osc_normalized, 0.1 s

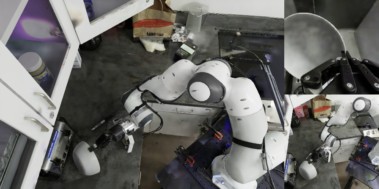R 464 454 163, 1 98 17, 0 -17 98, 4. Camera 151 417 1152, 35 -29 -89, -64 -77 0

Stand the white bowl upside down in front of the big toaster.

[0.000, -0.052, -0.030, -0.019, -0.001, 0.000, 0.95]
